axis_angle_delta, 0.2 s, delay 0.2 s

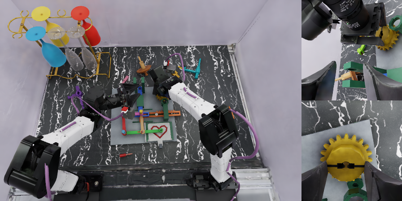R 434 -91 47, 50 -11 -86, -22 -98 0, 56. L 381 37 180, 30 -95 -13, -56 -7 -82, 44. Camera 73 -3 839, 37 -2 -93, -2 -100 1

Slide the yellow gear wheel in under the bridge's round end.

right position: -1.5 -0.2 0.2; rotation: 0.27 0.05 -0.96 0.4; gripper: 1.5
left gripper: 4.4
